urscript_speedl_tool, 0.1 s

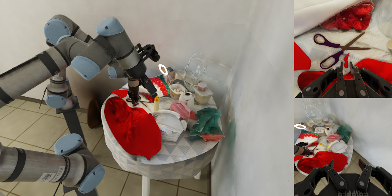R 13 410 610, 41 88 22, 45 1 -89, 87. L -95 800 1028, -1 100 0, 65 0 -76, 28. Camera 820, 0 59 81, 100 0 0

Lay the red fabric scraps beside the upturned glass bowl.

speedl(in_tool([0.000, 0.000, 0.000, 0.00, 0.00, 0.00]), a=5) # right
rq_move(1) # right
speedl(in_tool([0.000, 0.000, 0.000, 0.00, 0.00, 0.00]), a=5) # left
rq_move(173) # left
